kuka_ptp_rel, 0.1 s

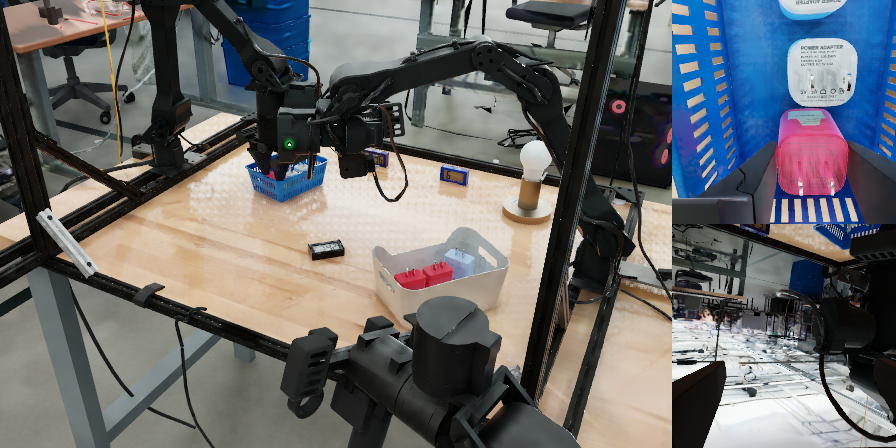R joints 31 123 106 -74 74 -96, -60 -18 242, 84 48 -27, -52 84 -13, 79. L joints 12 94 50 -46 0 -63, 41 206 40, 0 0 -100, -28 -96 0, 33. Camera -984 -504 647, 76 41 -50, 48 -88 0

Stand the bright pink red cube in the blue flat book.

R: GRIP(79.3)
L: PTP_REL {A1 -0.19, A2 -0.01, A3 -0.06, A4 0.02, A5 -0.29, A6 0.02}
L: GRIP(45.9)
